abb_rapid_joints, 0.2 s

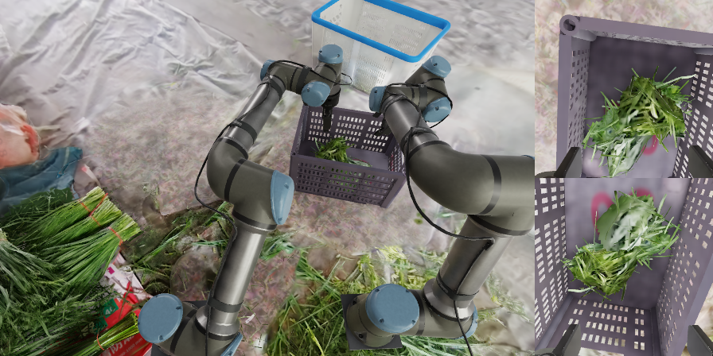R joints -96 -112 -86 -65 109 93, 649 -416 392, 12 28 -95, -99 15 -8, 88. L joints -118 -142 -34 -88 85 -109, 683 -231 387, 6 -10 -99, 99 -15 7, 88. Camera -144 24 1237, 56 -1 -83, -4 -100 -1
T_ROB_R: MoveAbsJ [-95.7,-112.0,-86.2,-65.4,108.6,93.1], vmax, fine, tool0;
T_ROB_R: g_MoveTo 87.6;
T_ROB_L: MoveAbsJ [-117.7,-142.2,-34.1,-88.3,84.9,-109.2], vmax, fine, tool0;
T_ROB_L: g_MoveTo 87.6;

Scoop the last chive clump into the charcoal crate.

T_ROB_R: MoveAbsJ [-96.0,-108.4,-85.2,-71.0,107.1,95.9], vmax, fine, tool0;
T_ROB_R: g_MoveTo 87.4;
T_ROB_L: MoveAbsJ [-116.9,-140.1,-32.5,-93.2,81.7,-105.5], vmax, fine, tool0;
T_ROB_L: g_MoveTo 87.5;
